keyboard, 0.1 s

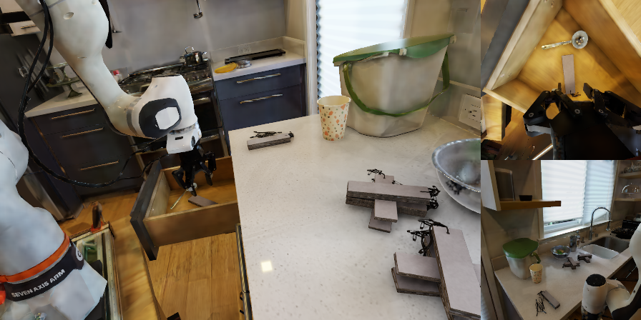R -196 450 653, 1 100 0, 71 -1 70, 59. Camera 369, -8 49 87, 99 17 0

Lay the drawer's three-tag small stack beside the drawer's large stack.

> a1 f9 w2 x1
